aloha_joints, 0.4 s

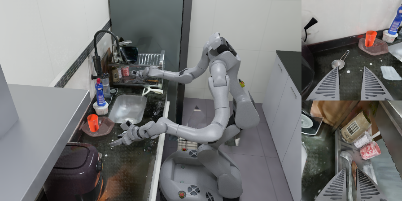R joints -30 -7 3 -78 -44 -61 8, 651 -538 87, 53 -61 -59, -8 -73 68, 28. L joints 63 53 -10 -110 -44 44 -17, 584 350 156, 73 -29 -61, -37 -93 0, 70. Camera 173 1565 1327, 13 -82 -56, -99 -15 0
[1.093, 0.928, -0.180, -1.922, -0.771, 0.770, -0.289, 0.58, -0.526, -0.123, 0.058, -1.354, -0.776, -1.065, 0.139, 0.23]

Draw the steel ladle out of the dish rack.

[1.093, 0.928, -0.180, -1.923, -0.771, 0.770, -0.289, 0.58, -0.485, -0.121, 0.112, -1.232, -0.731, -0.963, 0.074, 0.20]
